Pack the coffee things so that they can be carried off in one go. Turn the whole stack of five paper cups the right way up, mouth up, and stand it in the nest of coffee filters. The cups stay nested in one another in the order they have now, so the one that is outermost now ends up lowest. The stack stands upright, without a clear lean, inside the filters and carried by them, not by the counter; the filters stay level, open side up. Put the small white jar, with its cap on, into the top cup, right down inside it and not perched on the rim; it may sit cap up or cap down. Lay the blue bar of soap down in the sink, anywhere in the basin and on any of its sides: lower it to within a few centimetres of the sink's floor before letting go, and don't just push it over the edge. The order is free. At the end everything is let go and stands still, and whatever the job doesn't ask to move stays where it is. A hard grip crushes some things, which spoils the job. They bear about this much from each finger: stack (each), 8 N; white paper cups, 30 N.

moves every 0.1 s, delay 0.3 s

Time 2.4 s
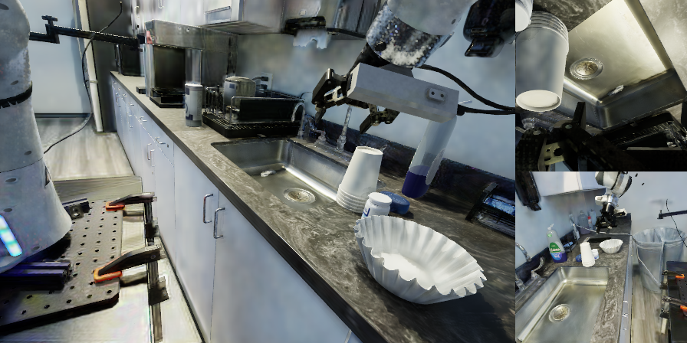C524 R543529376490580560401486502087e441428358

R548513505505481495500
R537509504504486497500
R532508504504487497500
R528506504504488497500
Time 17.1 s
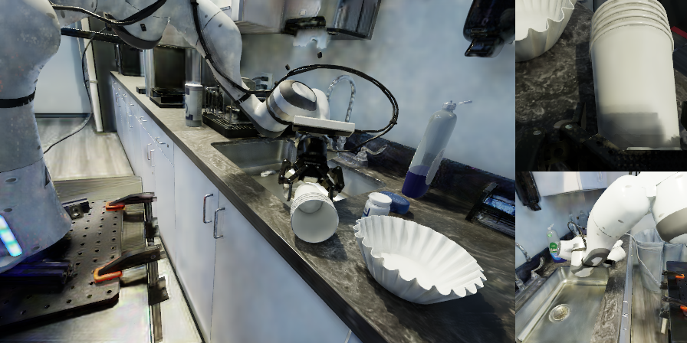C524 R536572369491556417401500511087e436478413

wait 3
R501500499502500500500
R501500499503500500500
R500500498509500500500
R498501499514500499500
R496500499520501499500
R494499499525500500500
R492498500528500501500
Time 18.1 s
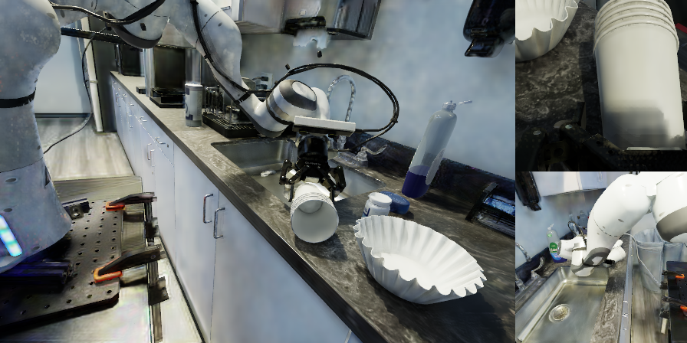C524 R537573369493558419401502510087e436476412

R491498500529500501500
R491499501530499501500
R492500501531499501500
R492500501531499500500
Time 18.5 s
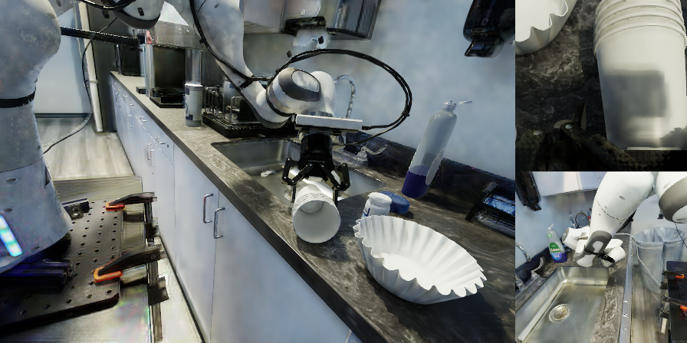C524 R538573368495573432401504511087e436466408

R492500502531499500500
R493500504531498500500
R493499506532498500500
R495498507532497499500
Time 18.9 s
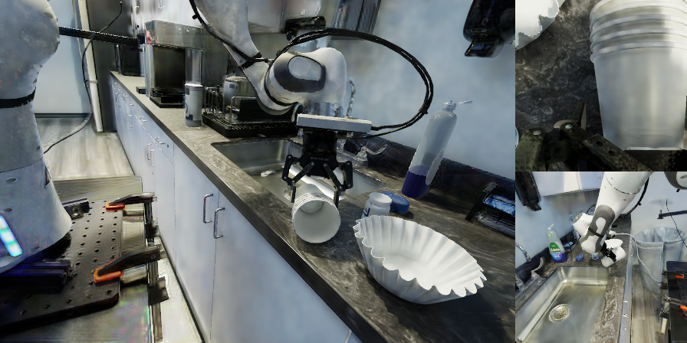C524 R537573366497588453401503512087e437453399

R496496506531497498500
R497495506531497497500
R497494505530497497500
R498493505530497496500
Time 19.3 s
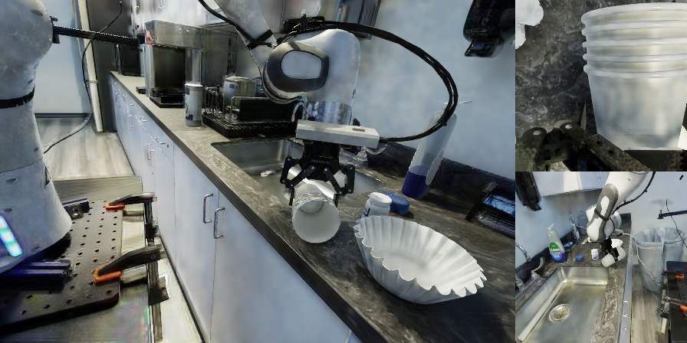C524 R536574366498598479401501513087e441442386

R499492504529497496500
R500493503526497496500
R501493502523497496500
R500495503518497497500
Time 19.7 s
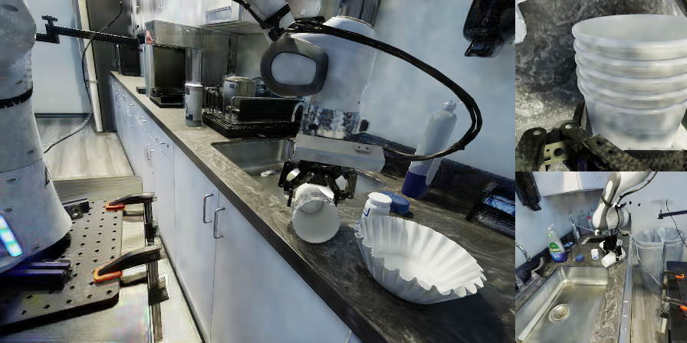C524 R535574366500600507401499514087e444435372

R499496505514497498500
R499496506510497498500
R499497507507496499500
R499498507505496499500
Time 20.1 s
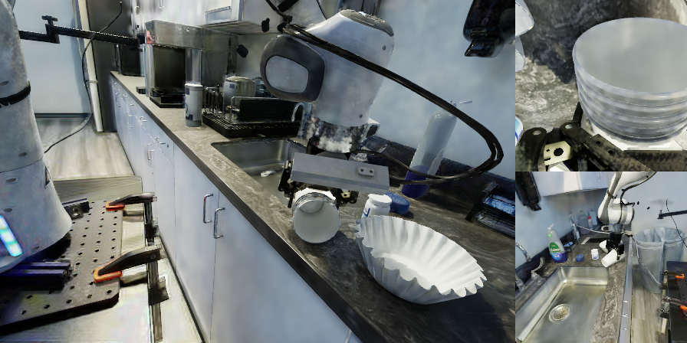C524 R536572365503596527401499515087e446432363

R500498506504497499500
R500498504504497499500
R500498502503497499500
hold
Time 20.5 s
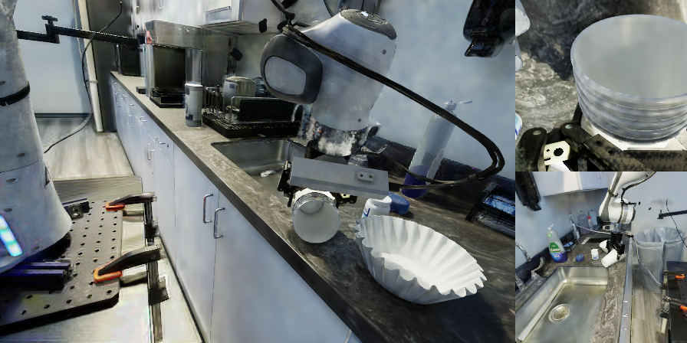C524 R535572366504595531401499514087e446432361

hold
hold
hold
hold
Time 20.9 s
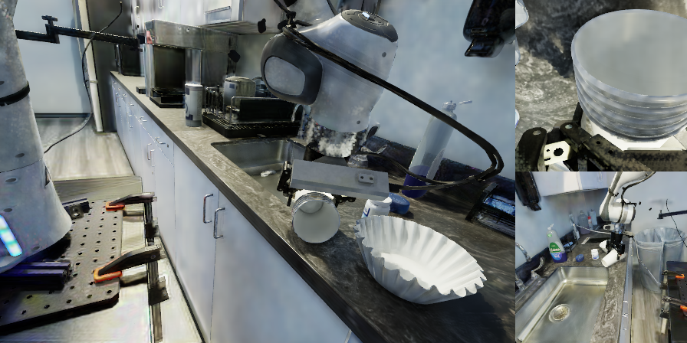C524 R535572366504594533401500511087e447431360

hold
hold
hold
R501501499499501500491
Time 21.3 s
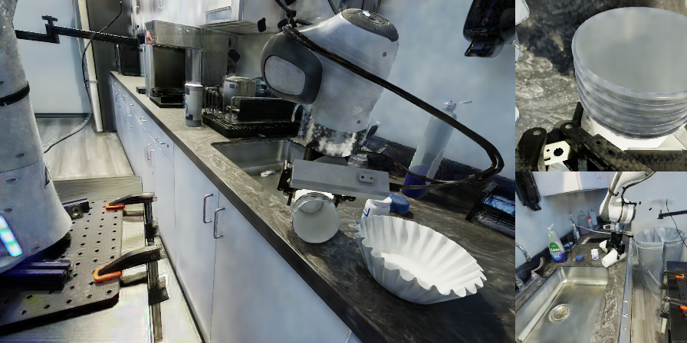C524 R535571367504594534401500511087e446431360

R501501499499501500491
R501501499499501500493
hold
hold
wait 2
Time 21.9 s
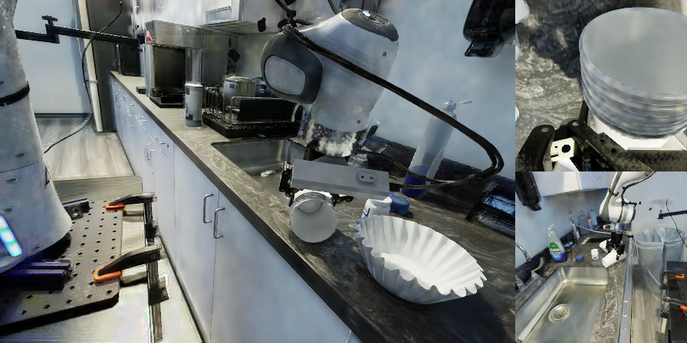C524 R535571367504594534401500511079e446431360

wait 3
R501497499498500500500
R501492499497500500500
R500481498492498501500
R499470498488496501500
R499458499483495501500
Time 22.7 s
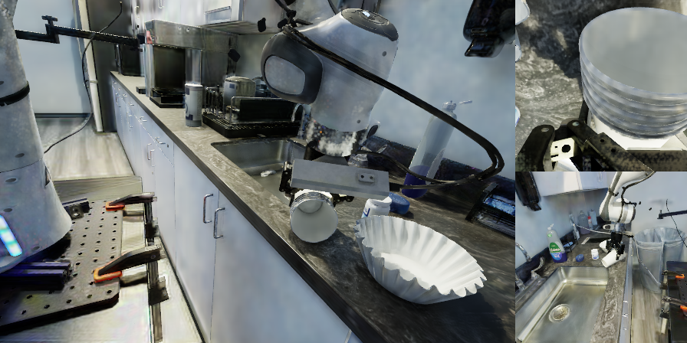C524 R535571367504594534401500512079e446431360

R499451500481494500500
R498450499479494500500
R497452497478494500500
R498459493477494501500
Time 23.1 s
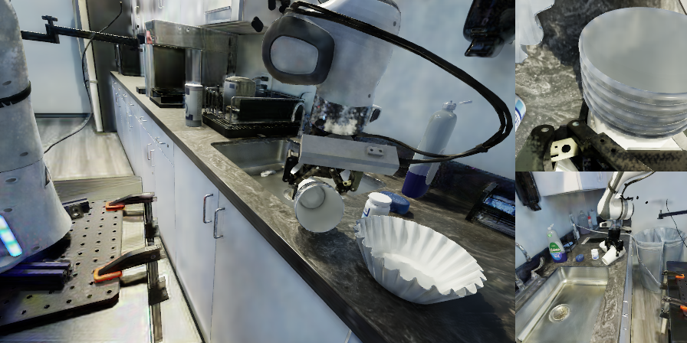C524 R536567365501597522400499509079e443429361

R500464488476495502500
R506471481475495502500
R511475476474495501500
R516478472473495501500
